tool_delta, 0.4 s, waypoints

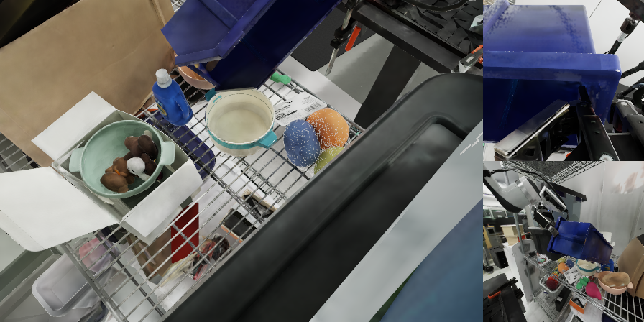R 171 246 496, -39 46 80, 66 -46 59, 15. Camera 546, -1 89 45, 100 1 0

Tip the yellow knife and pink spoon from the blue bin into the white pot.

R499495494494528496485
